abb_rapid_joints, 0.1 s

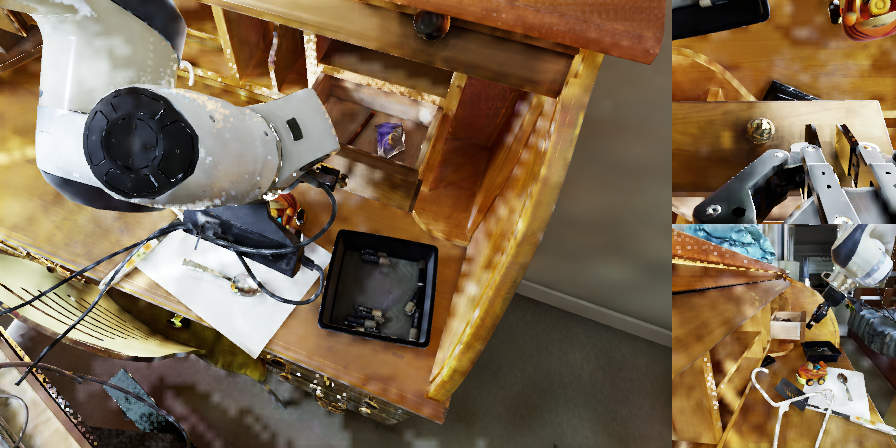R joints -36 9 33 -135 60 172 -79, 608 -73 209, 55 15 -82, -28 96 -1, 14. Camera 373 -328 700, 35 30 -89, 64 -76 -1
MoveAbsJ [-36.4,9.2,32.6,-134.6,60.2,171.8,-79.3], vmax, fine, tool0;
g_MoveTo 14.2;

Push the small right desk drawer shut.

MoveAbsJ [-30.7,14.9,28.0,-128.2,48.5,173.1,-67.2], vmax, fine, tool0;
g_MoveTo 14.6;
